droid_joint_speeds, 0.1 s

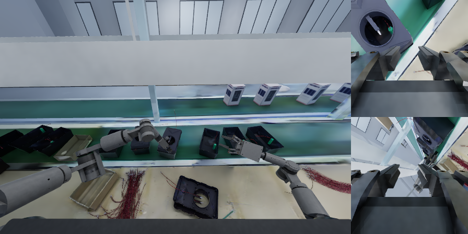R joints 90 -80 -61 -76 108 75 43, 559 -288 329, 49 87 -1, -67 36 -65, 40. L joints 39 88 -38 -78 -37 82 -20, 598 64 191, 21 -28 -94, -79 -61 0, 38. Torso joints 147. Base. Camera 105 1 901, 77 1 -64, 0 -100 -1

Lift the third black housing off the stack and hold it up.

[0.00, 0.00, 0.00, 0.00, 0.00, 0.00, 0.00, 0.46, -0.01, 0.02, 0.16, -0.03, -0.40, -0.19, 0.87, 0.46, 0.000, 0.000, 0.000, 0.00]
